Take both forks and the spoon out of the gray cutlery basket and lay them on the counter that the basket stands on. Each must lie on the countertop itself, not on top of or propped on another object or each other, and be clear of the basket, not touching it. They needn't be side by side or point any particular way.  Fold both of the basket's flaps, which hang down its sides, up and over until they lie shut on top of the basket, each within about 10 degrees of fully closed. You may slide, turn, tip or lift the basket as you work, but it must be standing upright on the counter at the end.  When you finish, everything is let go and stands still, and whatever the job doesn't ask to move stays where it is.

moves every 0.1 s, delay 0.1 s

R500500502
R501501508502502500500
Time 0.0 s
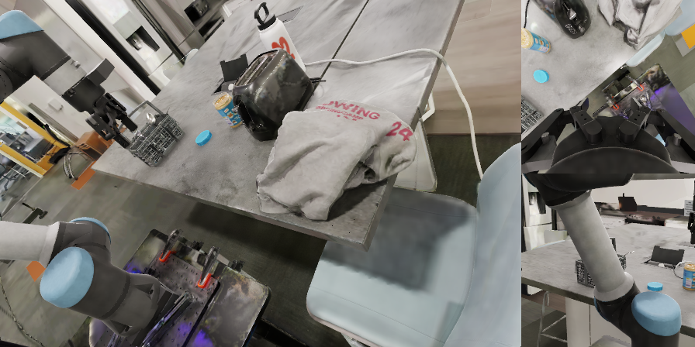C537 R374556393499600497526498403085

R502503518504504500500
R503505529506507501500
R502508539507509501500
R501509548509511502500
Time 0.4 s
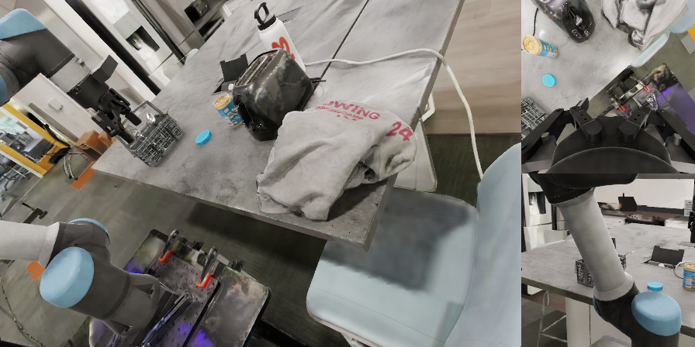C537 R375557402499600504519504402085

R498511556510512503500
R495512563511513505500
R490513570512515507500
R485514574513516509500
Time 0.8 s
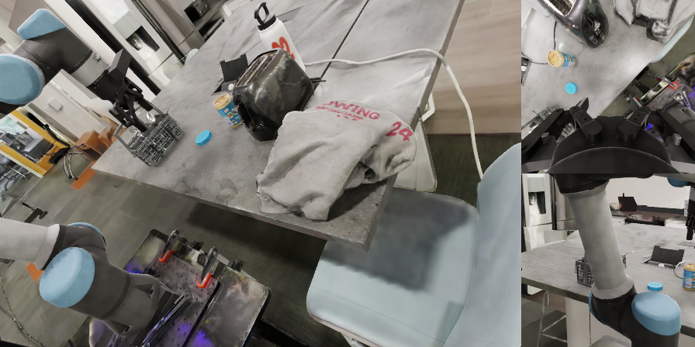C537 R374560420496599516505516401085

R478515577513516511500
R471516578513515513500
R464516579512514515500
R456517577511514517500
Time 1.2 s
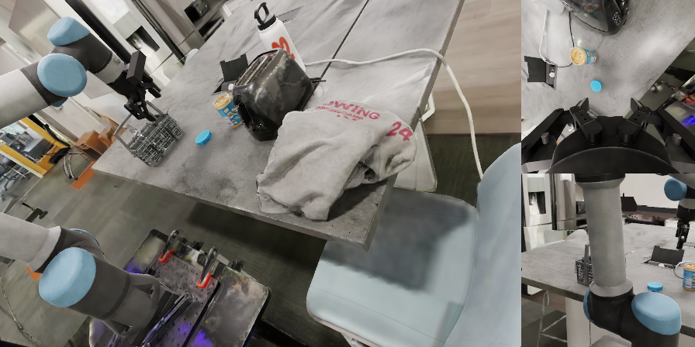C537 R366565448488594533483531406085

R450517574509513519500
R443518568508512521500
R438518563507511522500
R434518555505509523500
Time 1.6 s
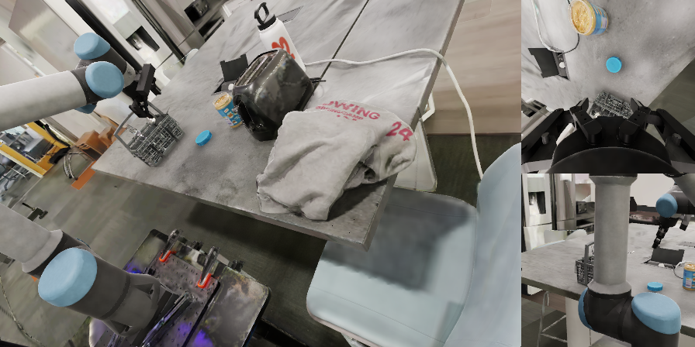C537 R347571474473584547461535415085

R432518548503508523500
R431518540501506523500
R431518533499505522500
R434517526498503521500
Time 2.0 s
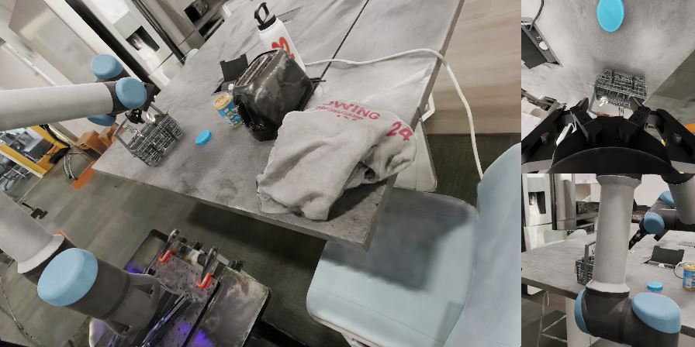C537 R323577491456572553444524421085

R439515519497502519500
R445514513497501517500
R453512509497501514500
R461511505497500511500
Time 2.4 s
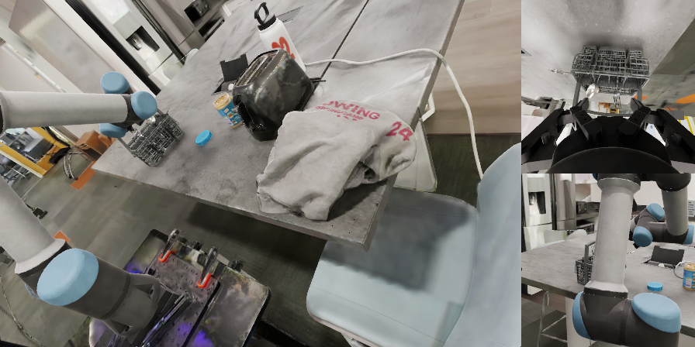C537 R302581497442562553438509422085

R471508503497500508500
R482506501498500506500
R492503500499500503500
R497502499
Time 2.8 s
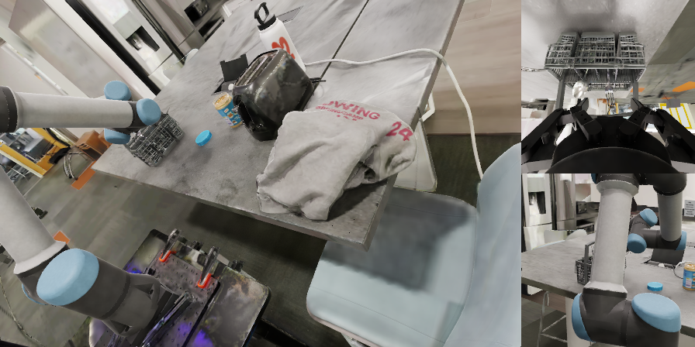C537 R293583499436557551438501422085

R499502499
R499502499
R499502499
R499502499
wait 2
R496504503499500500470
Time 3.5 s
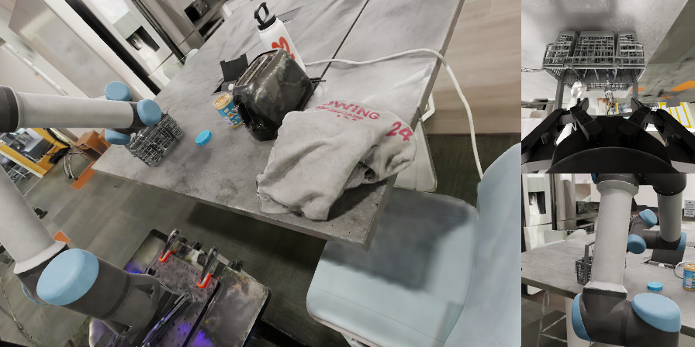C537 R292584499436557551438500422085

R493508507499500500470
R491510510500500500470
R491509511501500500484
R491508511
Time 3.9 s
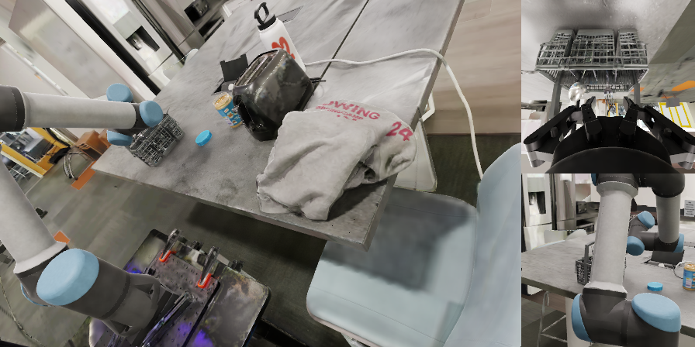C537 R290587501436557551438500422056

R493506510
R492507509
R491507509
R489509510
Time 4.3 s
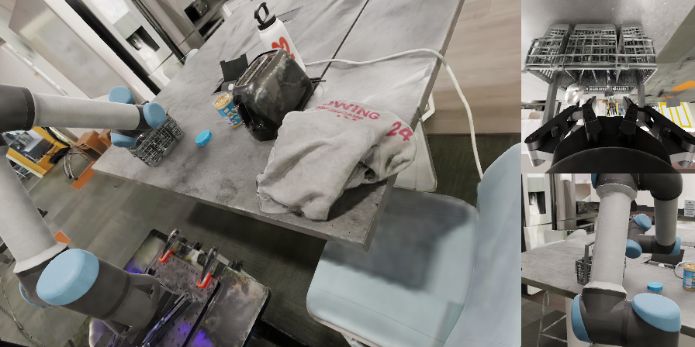C537 R287589504436557551438500422055

R490509510
R490509510
R492506508
R496503505
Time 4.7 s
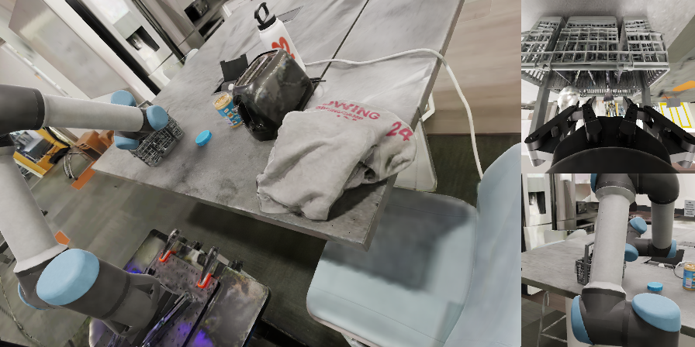C537 R283593507436557551438500422055

R499500503
R500500502
R500500502
R500500502
R500499502
R500499502500499500460
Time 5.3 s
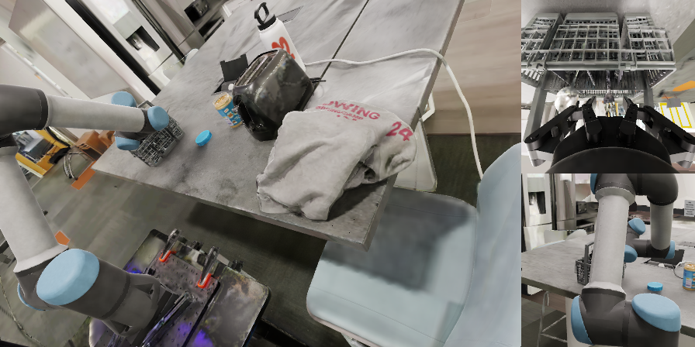C537 R282594508436557551438500422055

R500499501500499500460
R500499500500500500460
R500499500500500500460
R500499500500500500473
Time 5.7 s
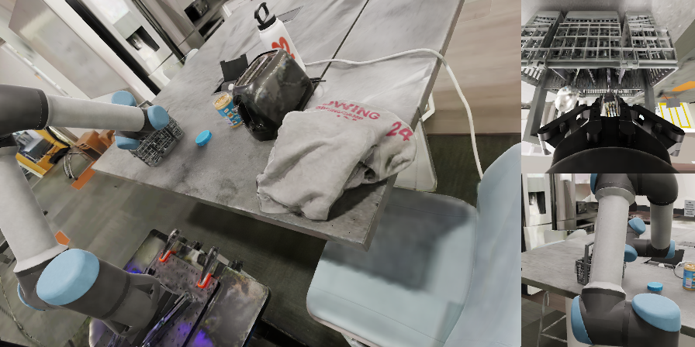C537 R282593508436557551438500421025

R499499500500500500477
R504496496502500503477
R508494493505500507477
R511493491507500509490
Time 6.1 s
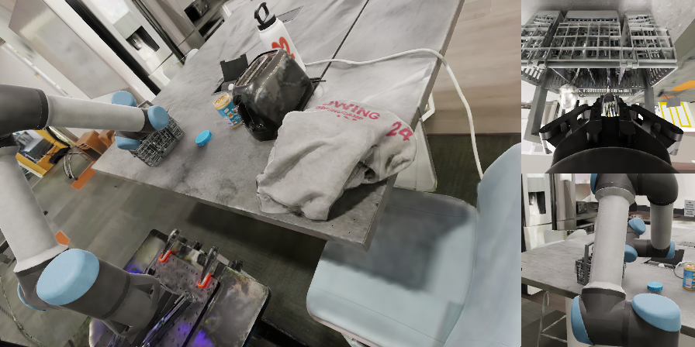C537 R282593507434555551438500421023

R511494491507500509490
R511494490507500509490
R511495491506500508490
R509492492506500507490
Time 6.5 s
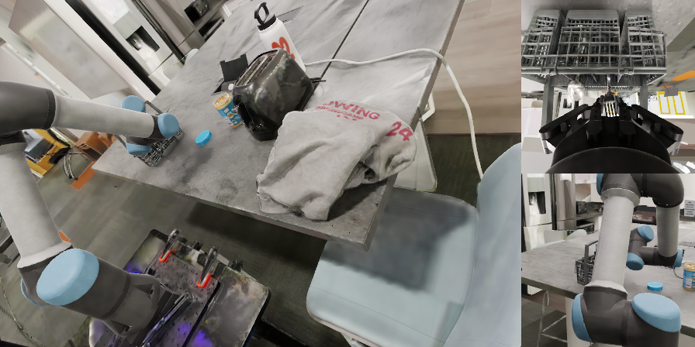C537 R286590504429543556438500421023

R508490494504500506490
R508487494504500506490
R508487494503500506490
R505492495503500504490
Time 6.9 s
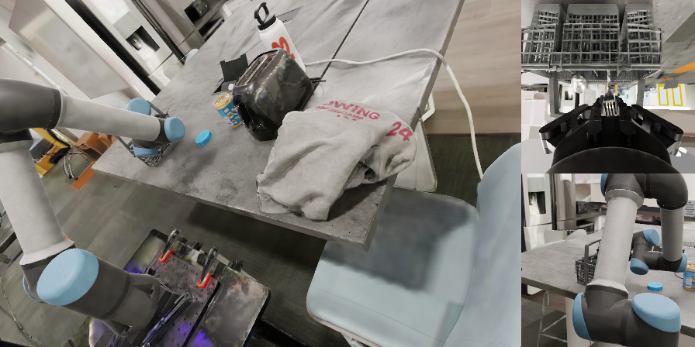C537 R289586502426534558438500421023

R502491497
R501490499
R501485499
R501483500
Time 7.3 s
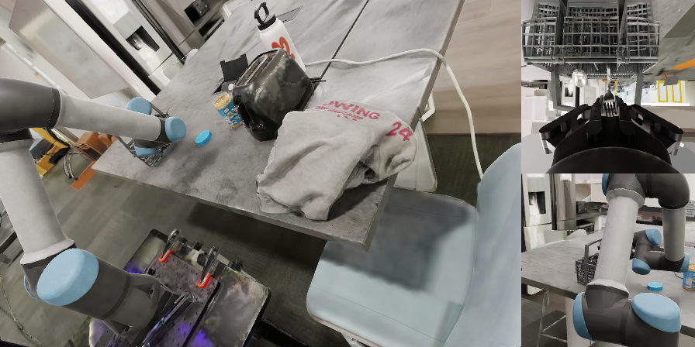C537 R290581501425531559438500421023

R500482500
R500484500
R500484500
R500482500
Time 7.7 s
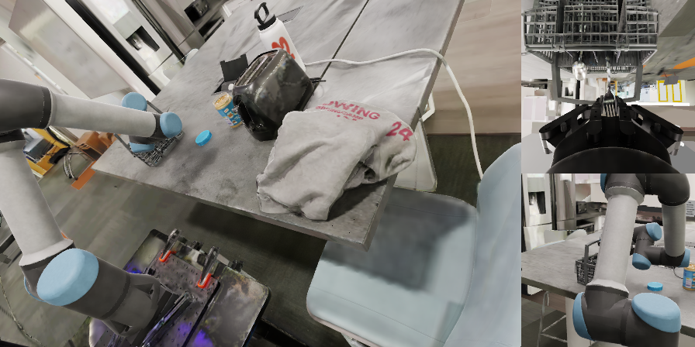C537 R290577501425531559438500421023

R500480500
R500480500
R500480501
R500483501
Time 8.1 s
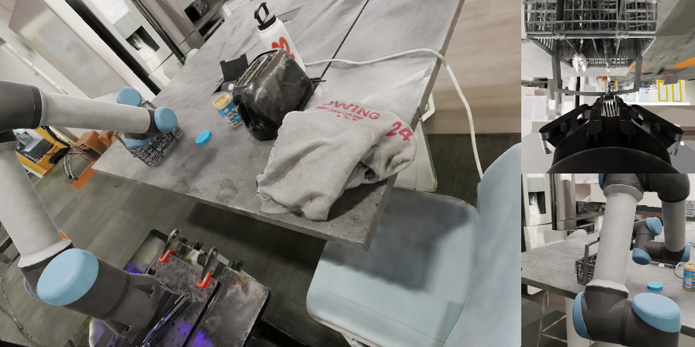C537 R290571501425531559438500421023

R500483500
R500482500
R500480500
R500480501
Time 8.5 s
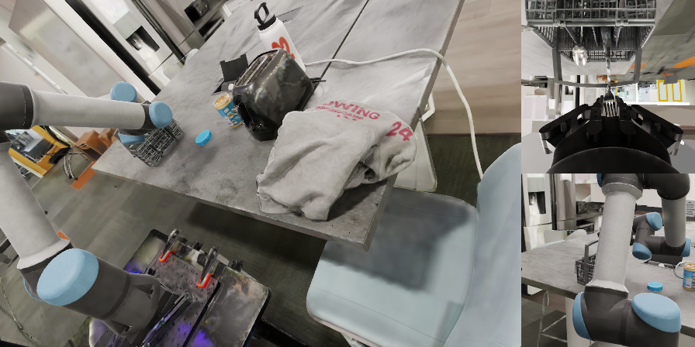C537 R290566501425531559438499421023

R500480500
R500482500
R503485498495500493490
R506487496490500487490
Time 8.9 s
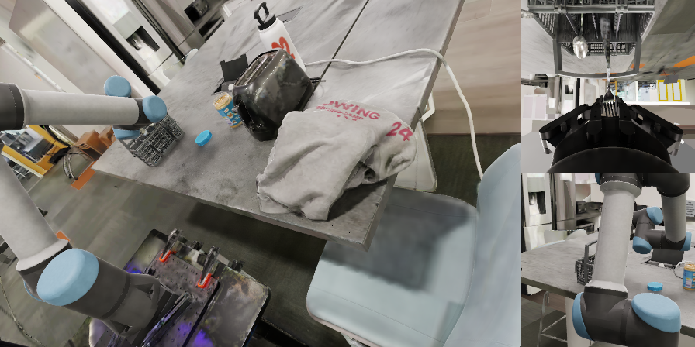C537 R290561501425531559438499421023

R508486493486500481490
R508486493487500482490
R508487493487499482490
R508487493487499482490
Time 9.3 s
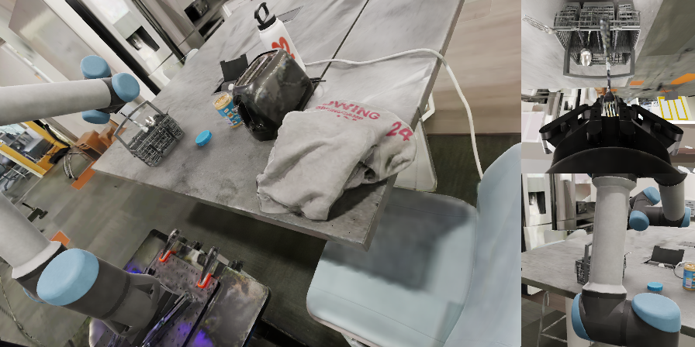C537 R293557499434555551438499422023

R508487493486499482490
R508486493486500482490
R505490496491500488490
R502494498497500494490
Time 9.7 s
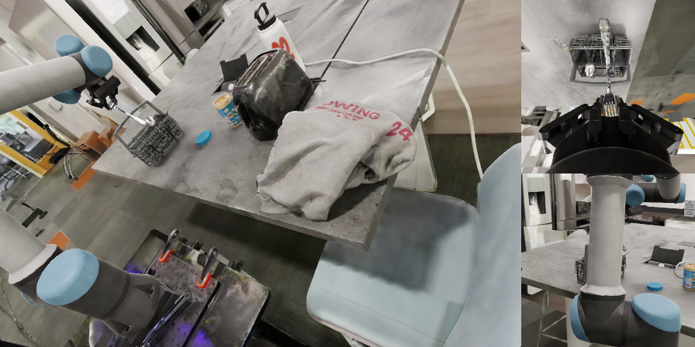C537 R296554497448576540438499421023

R500497500
R500497500
R500497499
R500497499
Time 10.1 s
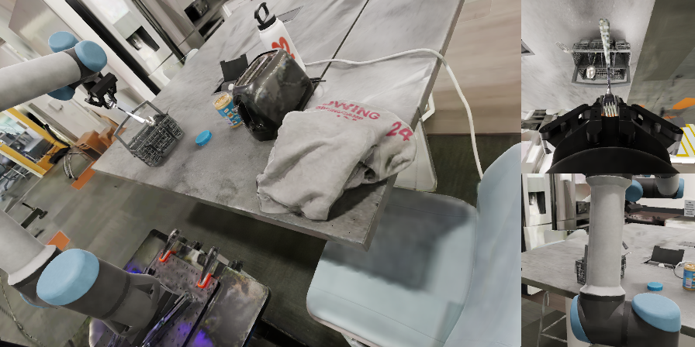C537 R296553497451578539438500421023

R500498500
hold
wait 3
R504510498498501499490
R514537491493504495490
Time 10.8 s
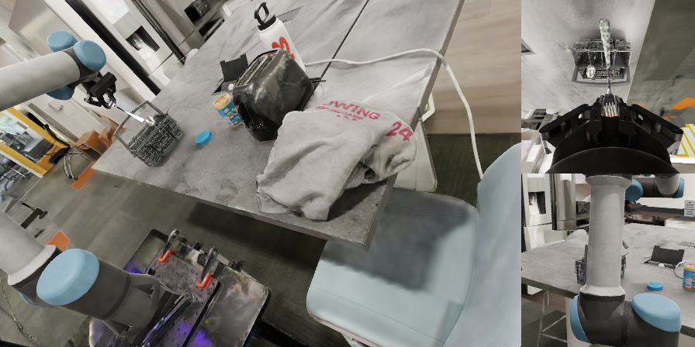C537 R297553496451578539438500421023

R528573479486508489490
R541604465479511483490
R550619449475513479490
R554620435474512477490
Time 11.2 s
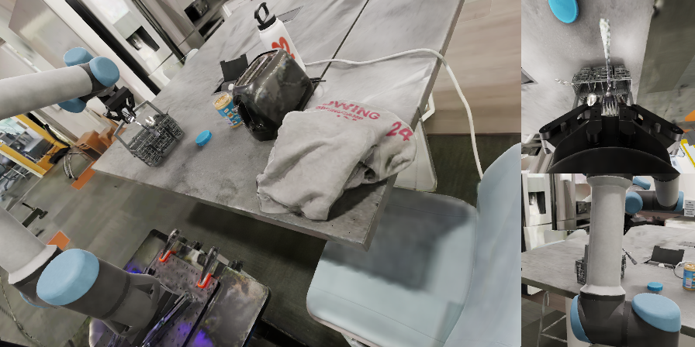C537 R307578488467590528431497428023

R553609426475511476490
R548590426477509478490
R538567436481507481490
R524541456488504488490
